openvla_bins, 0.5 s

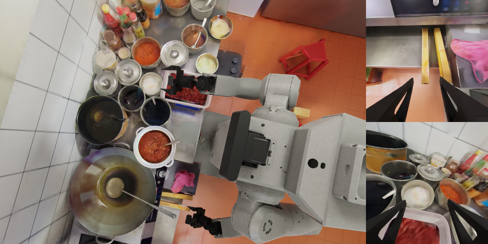R -95 -207 1047, -91 -16 39, 8 -97 -21, 89. L 37 541 1290, -65 -8 75, 22 -97 9, 57. Camera 1422, -1 -8 -100

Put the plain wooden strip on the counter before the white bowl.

128 128 128 128 128 128 253 111 130 161 127 134 127 163
